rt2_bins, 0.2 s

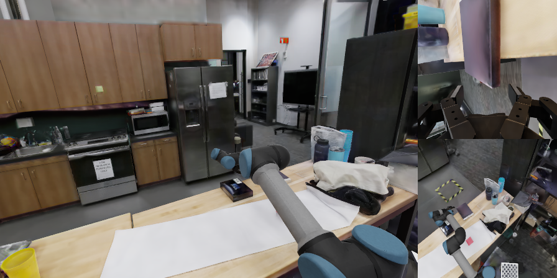R 734 451 55, 50 -71 -50, -29 40 -87, 65. Camera -549 255 677, 89 34 -30, 34 -94 -6

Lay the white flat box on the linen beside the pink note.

0 130 123 121 128 128 126 58
